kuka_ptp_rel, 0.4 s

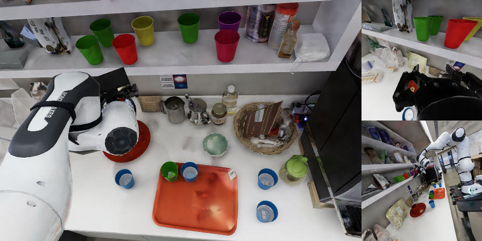R joints 4 -8 9 -127 105 168 70, 646 119 473, 82 39 -42, 43 -90 1, 87. Camera 138 -199 1029, 56 12 -82, 7 -99 -11

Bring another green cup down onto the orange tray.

PTP_REL {A1 2.25, A2 3.85, A3 3.14, A4 6.10, A5 -29.60, A6 7.75, A7 32.49}
GRIP(86.5)
